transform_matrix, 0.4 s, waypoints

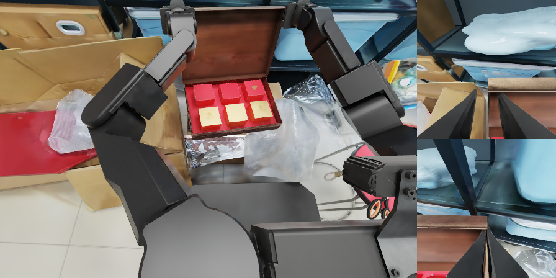R 740 -106 658, 87 20 -45, 18 -98 -9, 3. L 675 285 684, 87 20 -44, 18 -98 -9, 37. Camera 69 194 1091, 38 -2 -93, -2 -100 2
right matrix: 0.463 0.175 0.869 0.740 0.004 -0.981 0.196 -0.106 0.887 -0.087 -0.454 0.658; gripper: 0.003
left matrix: 0.451 0.177 0.875 0.675 -0.004 -0.980 0.200 0.285 0.892 -0.094 -0.441 0.684; gripper: 0.037

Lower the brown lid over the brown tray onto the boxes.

right matrix: 0.464 0.173 0.869 0.740 0.002 -0.981 0.194 -0.106 0.886 -0.088 -0.455 0.658; gripper: 0.000
left matrix: 0.444 0.173 0.879 0.676 0.009 -0.982 0.189 0.283 0.896 -0.076 -0.437 0.687; gripper: 0.018
